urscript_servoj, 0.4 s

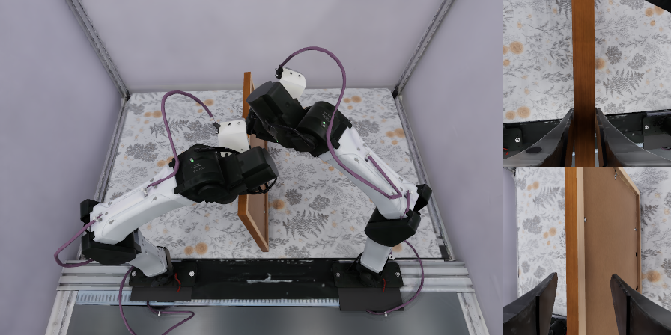R joints 55 103 129 -70 31 56, 289 15 373, 76 24 -60, -3 -91 -41, 55. L joints -72 88 112 -89 -39 -67, 167 52 330, 69 -12 -71, -1 -99 16, 20. Camera -158 19 959, 49 2 -87, 1 -100 -2
servoj([0.9647, 1.7893, 2.2594, -1.2205, 0.5446, 0.9757]) # right
rq_move(95) # right
servoj([-1.2627, 1.5410, 1.9602, -1.5568, -0.6766, -1.1668]) # left
rq_move(197) # left

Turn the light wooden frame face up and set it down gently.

servoj([0.9335, 1.8743, 2.2601, -1.1142, 0.5068, 0.9295]) # right
rq_move(93) # right
servoj([-1.2618, 1.5348, 1.9566, -1.5432, -0.6650, -1.1668]) # left
rq_move(255) # left
